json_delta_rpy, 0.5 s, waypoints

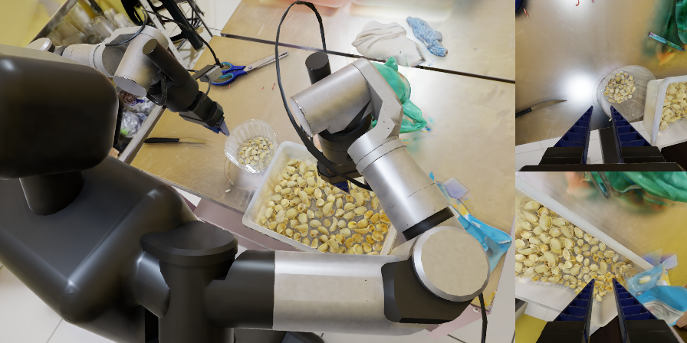R 306 -268 94, 0 0 -100, 60 -80 0, 35. L 319 93 98, 14 -17 -98, -1 -99 17, 35. Camera 29 -436 814, 27 46 -85, 48 -83 -29

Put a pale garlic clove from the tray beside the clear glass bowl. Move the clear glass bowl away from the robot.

{"right": {"position": {"x": -2.3, "y": -2.3, "z": -48.5}, "rotation": {"roll": -0.1, "pitch": 0.0, "yaw": 0.0}}, "left": {"position": {"x": 10.4, "y": -10.3, "z": -38.4}, "rotation": {"roll": -0.2, "pitch": -0.1, "yaw": 0.0}, "grip": 0.35}}
